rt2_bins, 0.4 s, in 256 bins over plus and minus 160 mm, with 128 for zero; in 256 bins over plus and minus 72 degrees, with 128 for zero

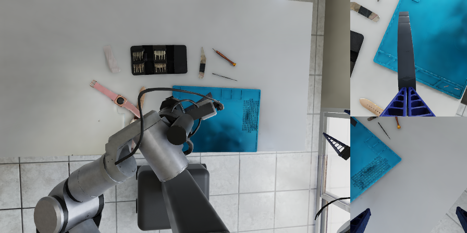R 383 -426 198, 52 52 -67, 71 -71 0, 103. L 411 79 168, 16 -39 -91, -92 -40 1, 5. Camera 452 208 846, -7 -16 -99, 1 -99 16

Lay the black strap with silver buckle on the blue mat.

0 128 128 128 128 128 128 0 138 42 128 129 128 103 255
